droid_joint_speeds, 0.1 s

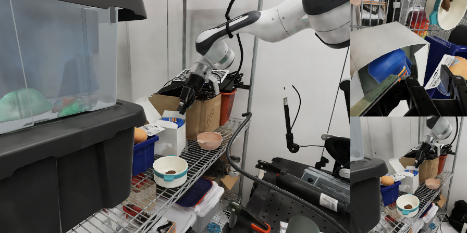R joints -48 58 41 -73 3 115 -38, 715 -118 201, 8 61 -79, -29 77 56, 37. Camera 185 579 453, 60 -74 -30, -78 -63 0

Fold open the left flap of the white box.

[0.08, 0.11, -0.01, -0.03, -0.03, 0.16, 0.00, 0.57]
